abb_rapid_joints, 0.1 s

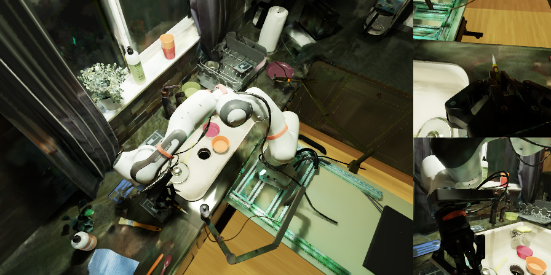R joints 22 43 38 -91 6 96 48, 506 -238 83, -12 69 -72, 99 15 -3, 19. Camera 652 64 1182, -41 -32 -85, -62 79 0
MoveAbsJ [21.9,42.7,38.0,-90.9,6.4,95.8,47.6], vmax, fine, tool0;
g_MoveTo 19.0;

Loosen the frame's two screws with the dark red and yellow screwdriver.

MoveAbsJ [22.7,32.3,37.4,-98.8,1.0,105.7,51.4], vmax, fine, tool0;
g_MoveTo 0.1;
